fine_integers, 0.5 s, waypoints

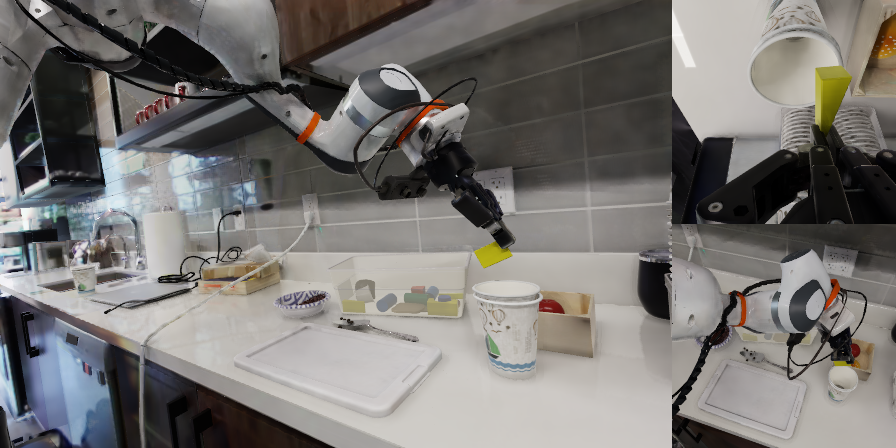R 559 -391 196, -4 -51 -86, 100 -5 -2, 5. Camera 11 -502 268, 79 61 -5, 61 -79 -11
55927,-39124,19562,19750,18812,-5670,458

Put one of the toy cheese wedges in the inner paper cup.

54634,-40182,19212,19226,18811,-5649,0
